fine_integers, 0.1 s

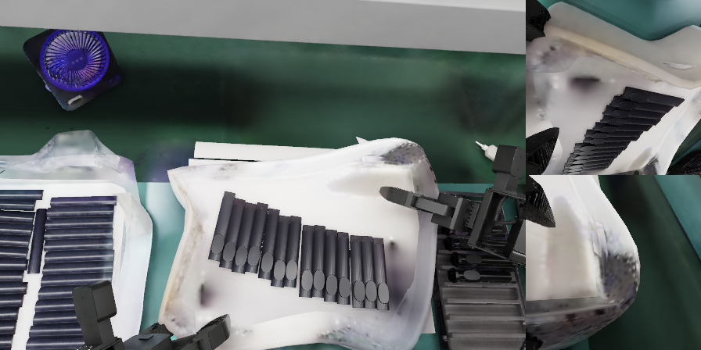R 372 -164 114, 51 42 -75, 1 -87 -49, 92. L 151 201 122, 41 -62 -67, -1 -73 68, 92. Camera 143 203 822, 35 -14 -93, -4 -99 13
37228,-16440,11387,-25498,1671,-7043,9240,15095,20060,12208,23480,1899,5001,9240

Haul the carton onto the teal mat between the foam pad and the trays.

36088,-14347,11972,-25070,1295,-6609,9240,13503,18667,12399,23253,1904,4503,9240
